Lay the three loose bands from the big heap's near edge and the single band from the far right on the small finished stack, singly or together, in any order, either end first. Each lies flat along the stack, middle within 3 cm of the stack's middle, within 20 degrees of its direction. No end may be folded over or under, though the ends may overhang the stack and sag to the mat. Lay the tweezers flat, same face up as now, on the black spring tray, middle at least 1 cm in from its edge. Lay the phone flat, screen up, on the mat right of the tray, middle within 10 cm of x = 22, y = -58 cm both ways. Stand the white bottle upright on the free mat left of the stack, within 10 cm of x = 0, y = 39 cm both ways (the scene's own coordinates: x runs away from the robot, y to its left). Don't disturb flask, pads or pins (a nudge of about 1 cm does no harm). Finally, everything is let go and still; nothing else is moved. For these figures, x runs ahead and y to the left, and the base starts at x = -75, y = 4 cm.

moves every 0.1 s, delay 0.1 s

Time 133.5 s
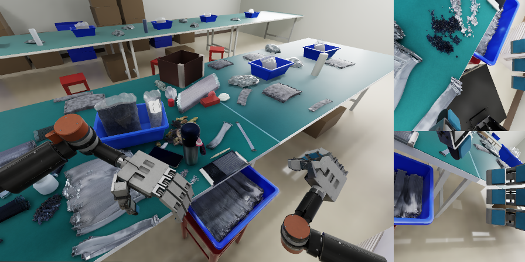C541 R605638360474575561404486476041e624632259 L465637314494600503599506511111e369593302 E500541

hold
L494503500e496501498
L480510498499499498500e483505492
L462518494498498495500e468510483
L447524489498498493500e456511474
L436525483499496491500e448509466
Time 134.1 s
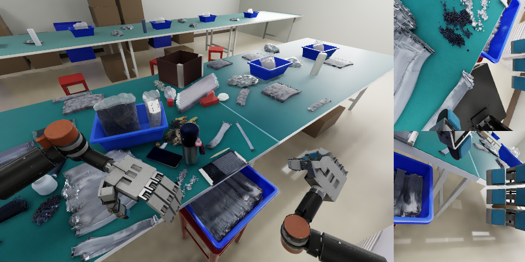C541 R605638360474575561404486476041e624632259 L453642312499600502599500512112e360595297 E500541

L431522478499494491500e444504459
L430516475500494491500e447497456
L433509474502493491500e451490455
L440502475503492493500e457484457
L451498478503493494500e467481464
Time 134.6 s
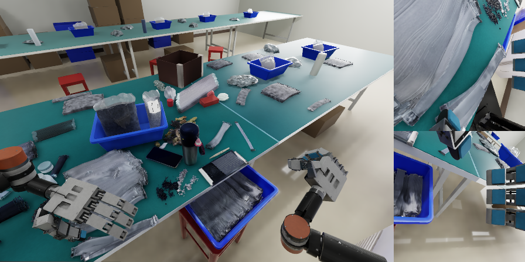C541 R604638360474575561404486476041e624632259 L418650301518598506596482522113e333595276 E500541

L464496484503495496500e477483473
L478497490502496498500e487489484
L492499496e495495493
hold
hold
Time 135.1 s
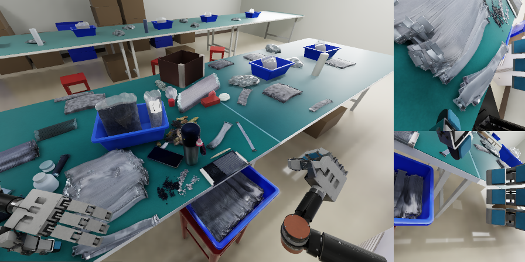C541 R605638360474575561404486476041e624632259 L405649295522597512593475528113e324589266 E500541

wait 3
L501500499
L502501499500500499500
L502501499501500498500
L502501499
L502501499
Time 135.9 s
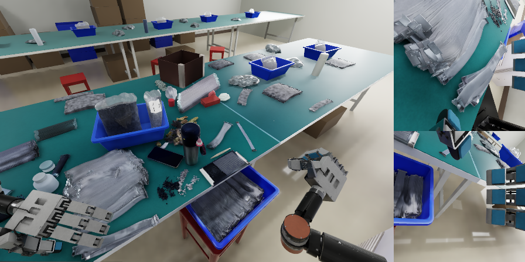C541 R605638360474575561404486476041e624632259 L406649295524596512592473528113e324589266 E500541

L502501499500500499500
L502501499500500498500
L502501499
L502501499501500499500
L502501499501500498500
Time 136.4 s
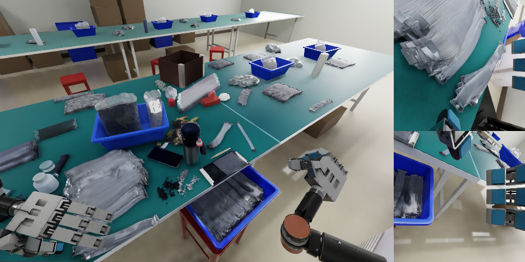C541 R605638360474575561404486476041e624632259 L407650294526596513592471528113e324591265 E500541

L502501499
L502501499500499499500
L502501499
L502502499501500499500
L502501499
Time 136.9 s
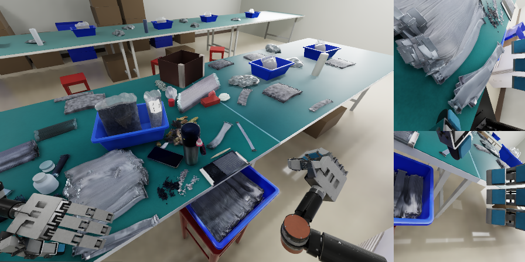C541 R605638360474575561404486476041e624632259 L408650294528595514591469528113e325592265 E500541

L502501499500500498500
L502501499
L503501499
L502501499501500499500
L502501499
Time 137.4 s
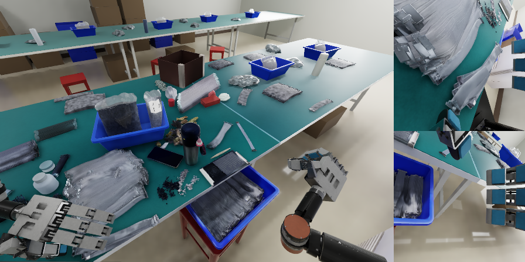C541 R605638360474575561404486476041e624632259 L409651293530594515590467528113e325593265 E500541

L502501499500499498500
L502501499
L502501499501500499500
L502501499
L501501499
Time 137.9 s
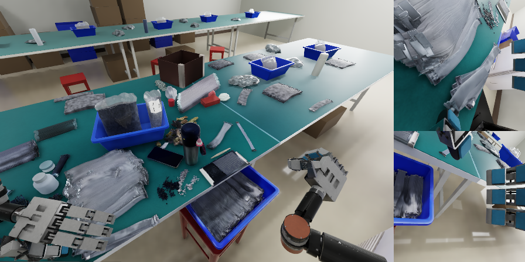C541 R605638360474575561404486476041e624632259 L410651293533593516589464528113e326594265 E500541

L500502500
L500503500
L500502500
L500502500
L500502500
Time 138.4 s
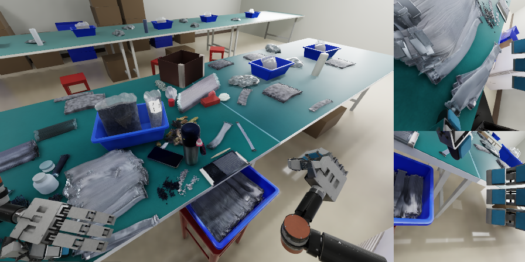C541 R605638360474575561404486476041e624632259 L410652293533593516589464528113e326595265 E500541

hold
L500502500
L500502500
L501502500
L500502500
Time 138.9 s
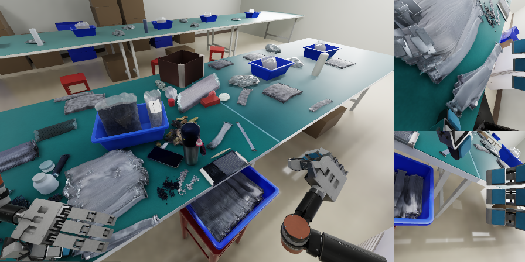C541 R605638360474575561404486476041e624632259 L410653293533593516589464528113e326595265 E500541

L500502500
hold
L500501500
L500501500
hold
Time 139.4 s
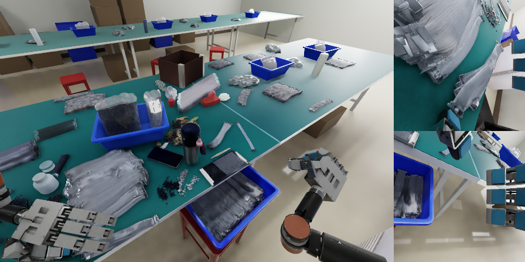C541 R605638360474575561404486476041e624632259 L410654293533593516589464528113e327596265 E500541

hold
L500499500
L499498500
hold
hold
L500499500
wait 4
L499495500499500502486
L498491500498500503486
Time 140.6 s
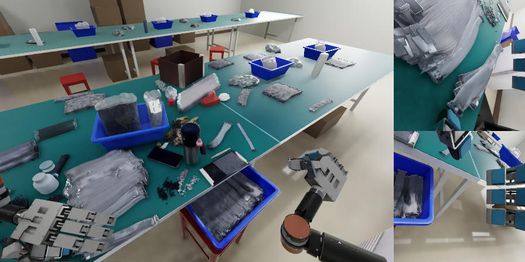C541 R605638360474575561404486476041e624632259 L409653293532593516589465528105e326595265 E500541

L497492500498500506475
L497495500497500509474
L495498499497500510477
L495501499497500510476
L497501500498500505500
